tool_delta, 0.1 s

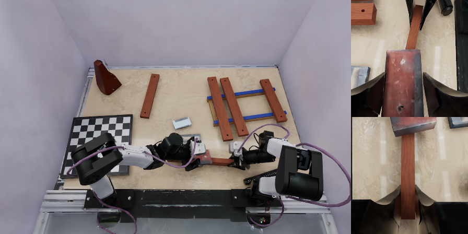R 213 936 309, -83 55 8, 9 -1 100, 20. L 78 897 321, 89 45 12, 12 2 -99, 62. Camera 963, -3 86 51, 100 3 0

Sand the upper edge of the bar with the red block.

R500500500500500500480 L508507535496495500459
